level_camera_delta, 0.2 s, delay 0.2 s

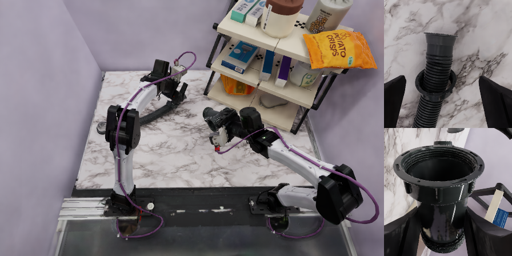R 129 761 485, -64 50 59, -32 -86 39, 48. L -86 830 672, 44 73 53, 77 -1 -64, 85. Camera 940, 0 87 50, 100 0 0

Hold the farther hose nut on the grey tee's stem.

R499504490498495502456 L495510504501505499501
